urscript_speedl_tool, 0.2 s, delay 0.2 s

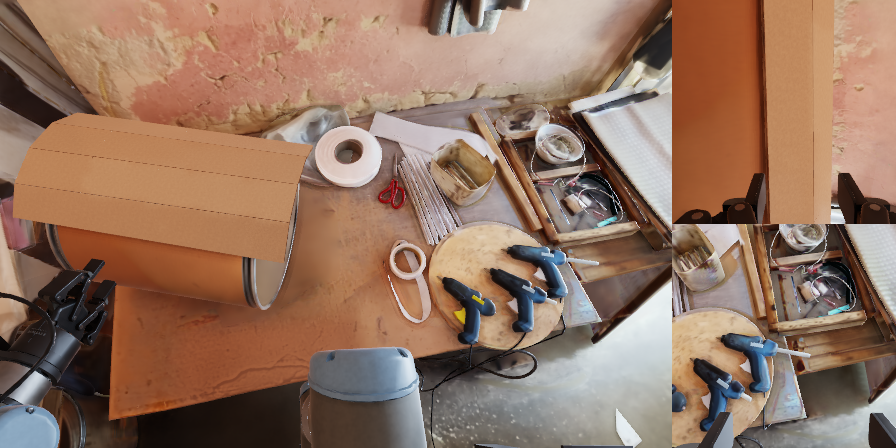R 665 627 239, 1 88 48, 100 -2 2, 87. L -397 627 217, 16 34 93, 6 -94 33, 52. Camera 1058, 0 89 45, 100 0 0

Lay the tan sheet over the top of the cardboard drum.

halt
